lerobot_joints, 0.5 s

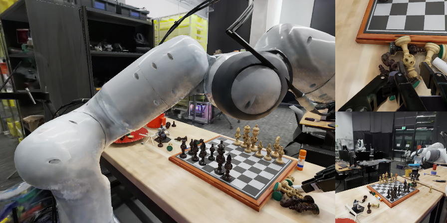R joints -44 54 4 -58 20 71 43, 505 -315 58, -25 69 -67, 97 17 -19, 31. Camera -99 -388 398, 64 72 -25, 75 -66 0
{"j1.pos": -44.0, "j2.pos": 54.1, "j3.pos": 3.6, "j4.pos": -58.0, "j5.pos": 20.4, "j6.pos": 70.7, "j7.pos": 43.0, "grip.pos": 35}

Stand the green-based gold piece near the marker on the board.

{"j1.pos": -42.8, "j2.pos": 49.4, "j3.pos": 3.3, "j4.pos": -67.8, "j5.pos": 20.6, "j6.pos": 75.7, "j7.pos": 41.6, "grip.pos": 35}
